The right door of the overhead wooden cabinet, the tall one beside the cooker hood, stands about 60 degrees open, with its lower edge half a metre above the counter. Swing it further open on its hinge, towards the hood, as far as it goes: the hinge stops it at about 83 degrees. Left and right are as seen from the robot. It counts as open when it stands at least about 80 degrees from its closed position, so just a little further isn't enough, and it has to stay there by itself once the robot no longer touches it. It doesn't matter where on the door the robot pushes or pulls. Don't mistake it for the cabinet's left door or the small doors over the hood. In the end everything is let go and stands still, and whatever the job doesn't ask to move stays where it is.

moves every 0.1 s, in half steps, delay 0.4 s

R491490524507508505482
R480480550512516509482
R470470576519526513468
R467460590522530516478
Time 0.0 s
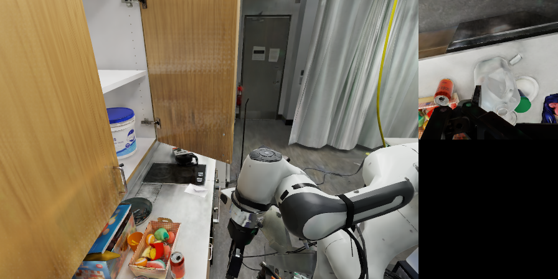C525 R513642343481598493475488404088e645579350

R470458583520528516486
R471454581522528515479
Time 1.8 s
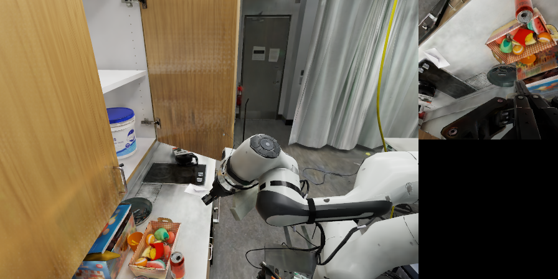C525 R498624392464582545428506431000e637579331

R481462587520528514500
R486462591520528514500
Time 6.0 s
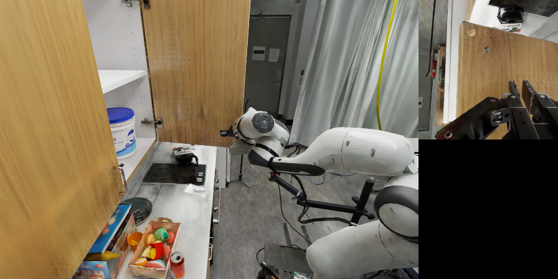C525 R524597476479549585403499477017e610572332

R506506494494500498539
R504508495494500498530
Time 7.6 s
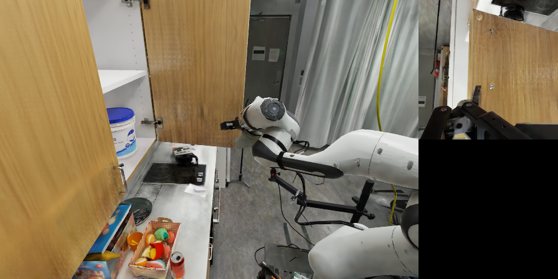C525 R527587466481550584402499478088e617575325

hold
hold
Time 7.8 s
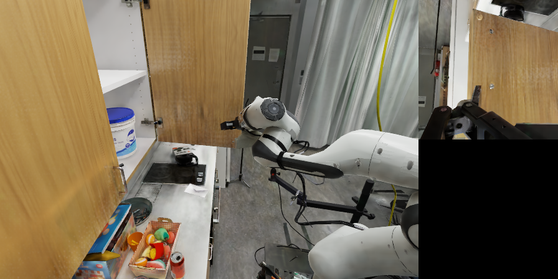C525 R527587466481550584402499478088e617575325

hold
hold
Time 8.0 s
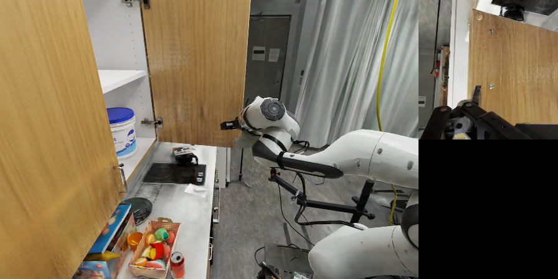C525 R527587466481550584402499478088e617575325

hold
hold
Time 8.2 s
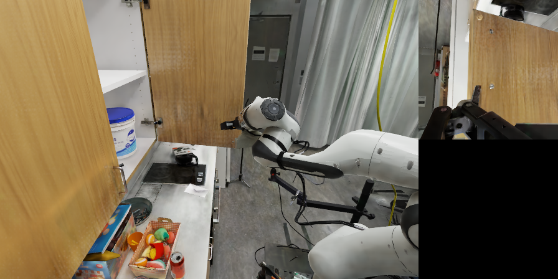C525 R527587466481550584402499478088e617575325

hold
hold
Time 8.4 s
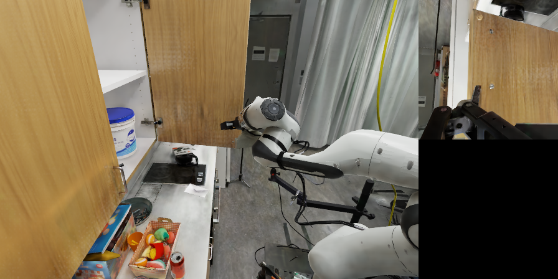C525 R527587466481550584402499478088e617575325

done
